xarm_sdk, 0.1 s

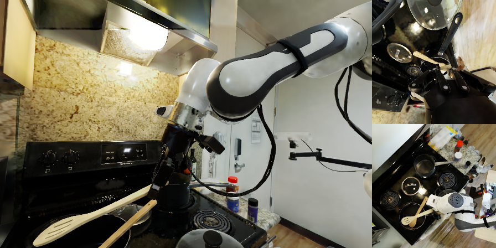R 579 210 213, 30 22 -93, -59 81 0, 26. Camera 351 498 373, 46 -89 1, -89 -45 5
arm.set_servo_cartesian([579.5, 210.1, 213.4, 179.9, 21.8, -144.2])
arm.set_gripper_position(252)

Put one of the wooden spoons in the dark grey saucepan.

arm.set_servo_cartesian([572.4, 201.9, 223.9, 180.2, 19.9, -145.7])
arm.set_gripper_position(0)
